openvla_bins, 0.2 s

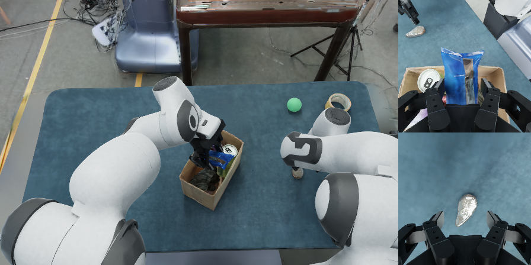R 386 115 1169, 1 49 87, -92 34 -18, 70. L 50 83 1029, 42 64 65, -51 75 -41, 56. Camera 1166, -1 -49 -87

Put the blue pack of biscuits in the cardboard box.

128 128 128 128 128 128 209 120 137 145 122 136 121 168
